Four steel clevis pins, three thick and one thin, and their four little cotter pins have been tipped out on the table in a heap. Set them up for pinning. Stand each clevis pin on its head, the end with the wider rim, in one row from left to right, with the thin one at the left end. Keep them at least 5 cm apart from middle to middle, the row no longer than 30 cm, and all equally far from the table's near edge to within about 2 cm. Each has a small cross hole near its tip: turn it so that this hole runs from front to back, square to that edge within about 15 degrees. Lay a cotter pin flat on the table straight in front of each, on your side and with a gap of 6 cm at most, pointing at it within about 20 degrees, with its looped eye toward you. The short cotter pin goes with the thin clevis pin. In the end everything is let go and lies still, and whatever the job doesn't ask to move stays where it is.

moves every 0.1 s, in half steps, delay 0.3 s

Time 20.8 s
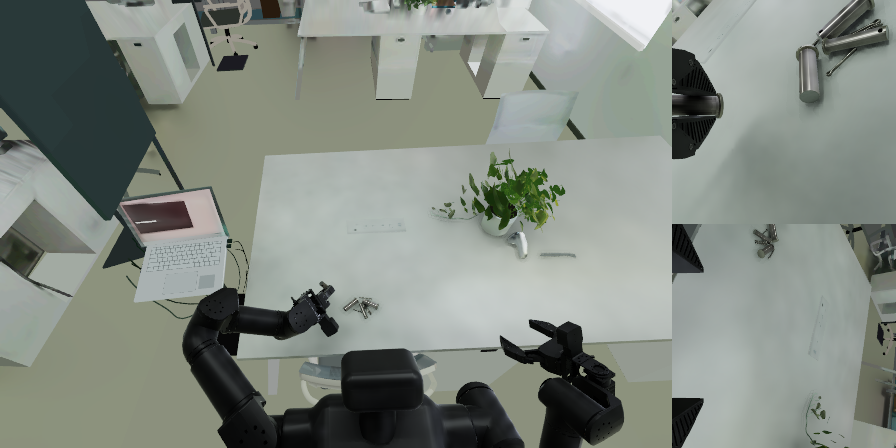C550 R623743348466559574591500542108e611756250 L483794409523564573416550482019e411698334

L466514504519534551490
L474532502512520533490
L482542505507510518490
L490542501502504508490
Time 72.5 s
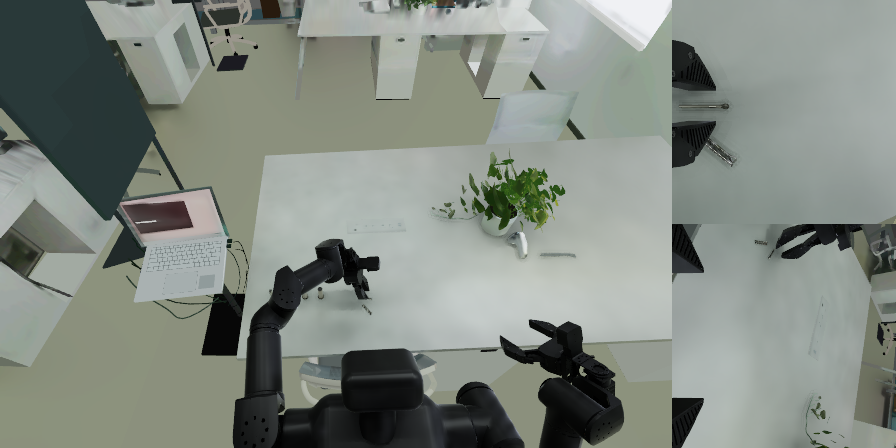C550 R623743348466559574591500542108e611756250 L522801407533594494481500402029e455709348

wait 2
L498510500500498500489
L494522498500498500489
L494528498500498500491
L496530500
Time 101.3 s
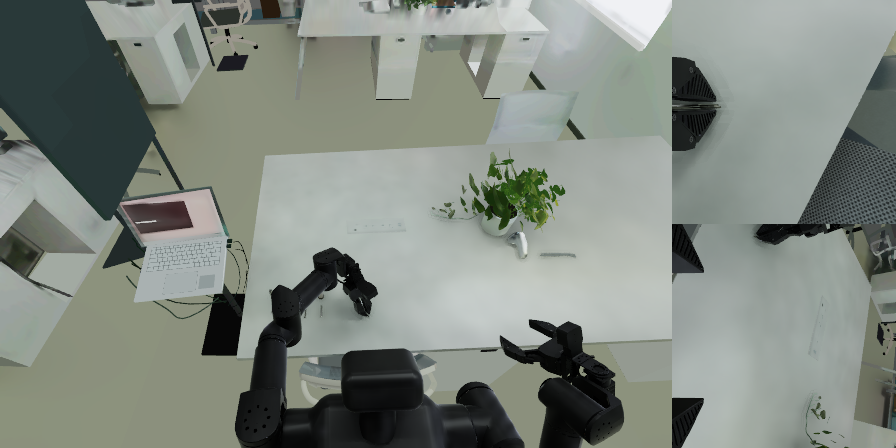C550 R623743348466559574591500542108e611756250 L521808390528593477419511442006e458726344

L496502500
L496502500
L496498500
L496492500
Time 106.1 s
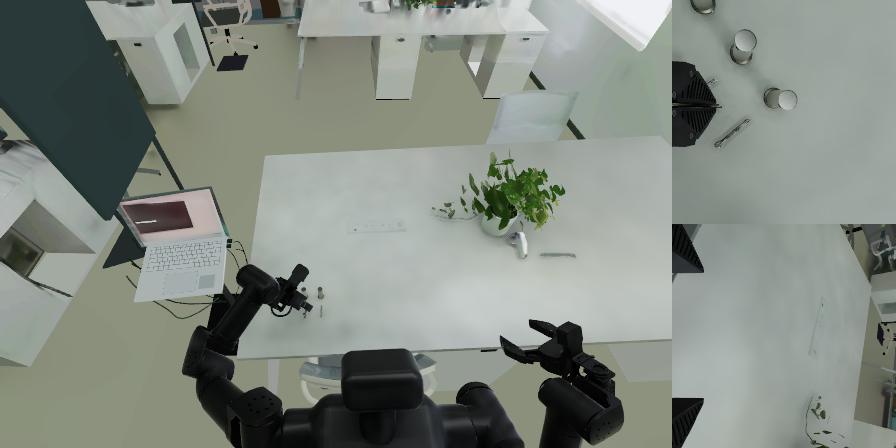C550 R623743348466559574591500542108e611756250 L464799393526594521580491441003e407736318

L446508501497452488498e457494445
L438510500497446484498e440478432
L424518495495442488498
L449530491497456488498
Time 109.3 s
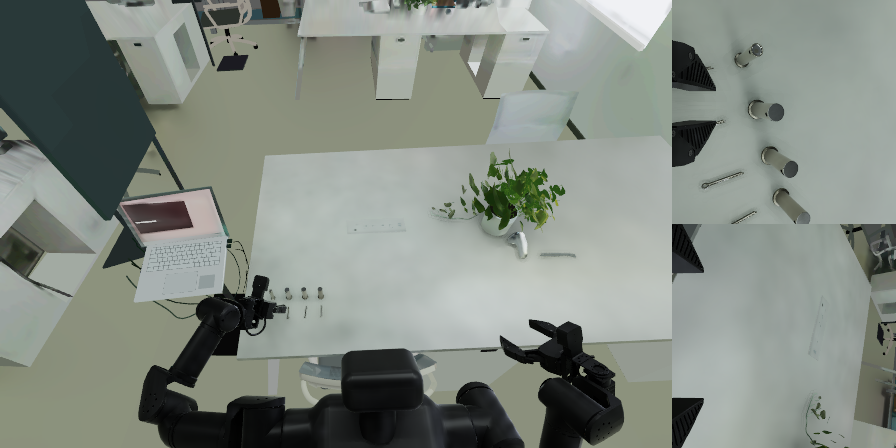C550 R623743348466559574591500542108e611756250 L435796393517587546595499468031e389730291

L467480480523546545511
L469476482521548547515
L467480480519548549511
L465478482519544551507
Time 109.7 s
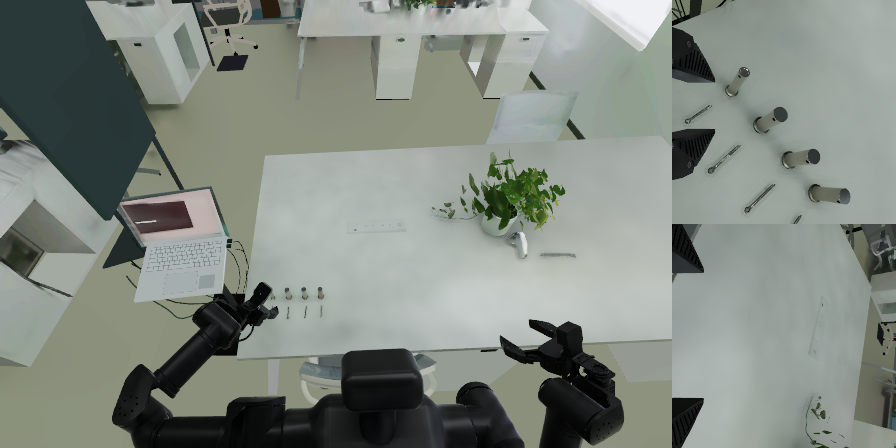C550 R623743348466559574591500542108e611756250 L427790392510581558575533442047e382714285

L463480480517542553500
L471482484513536545500
L473488486510530539500
L481490491508520528500
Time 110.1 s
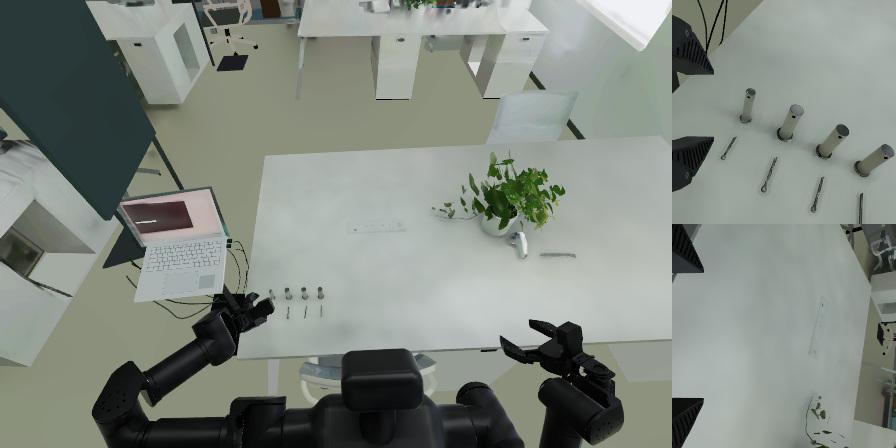C550 R623743348466559574591500542108e611756250 L419784390502572569535564432059e380697280

L489496491503512516500
L498498496502506508500
hold
hold
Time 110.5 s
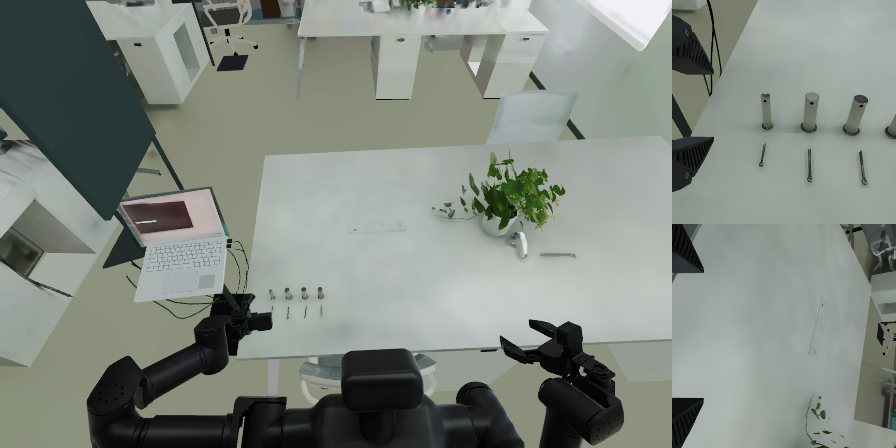C550 R623743348466559574591500542108e611756250 L414781388498567574505574433059e381687280

hold
hold
hold
hold
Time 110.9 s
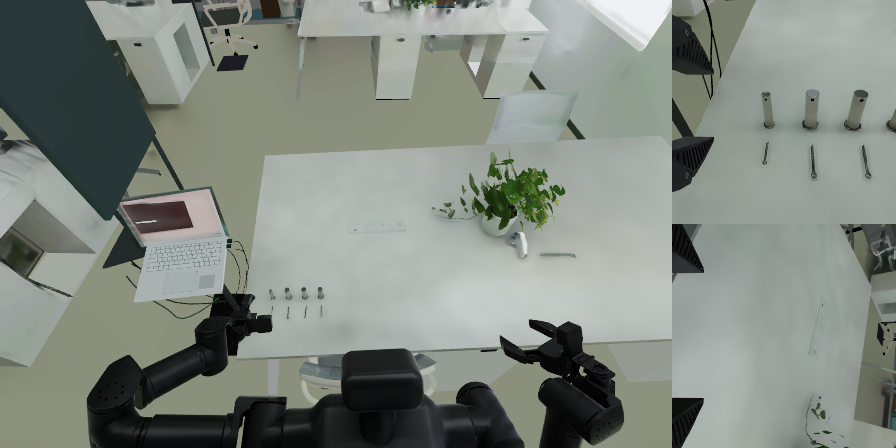C550 R623743348466559574591500542108e611756250 L414781388498567574502574433059e382685280

hold
hold
hold
hold
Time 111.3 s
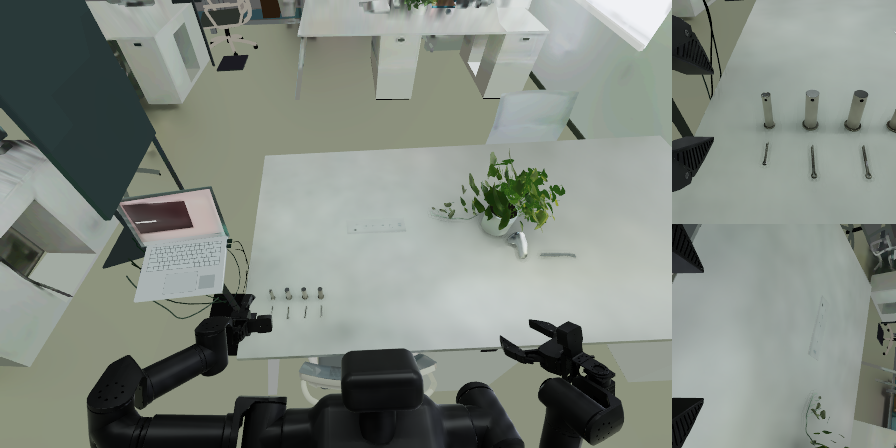C550 R623743348466559574591500542108e611756250 L414781388498567575502575433059e382685280

hold
hold
hold
hold
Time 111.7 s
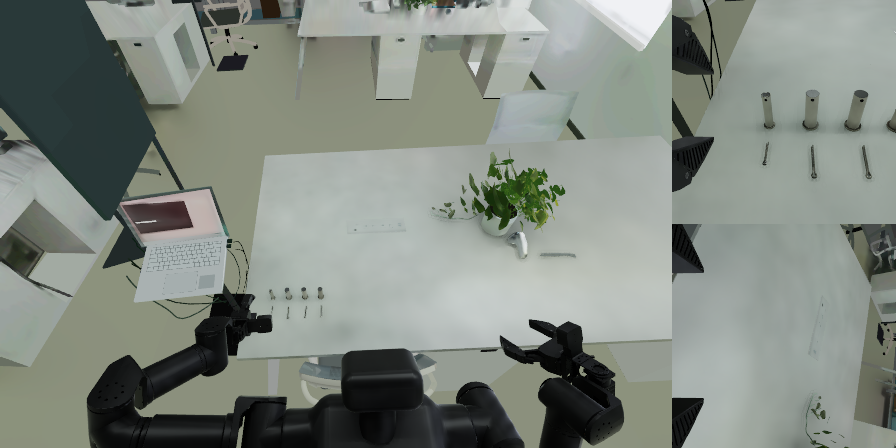C550 R623743348466559574591500542108e611756250 L414781388498567575502575433059e382685280

done
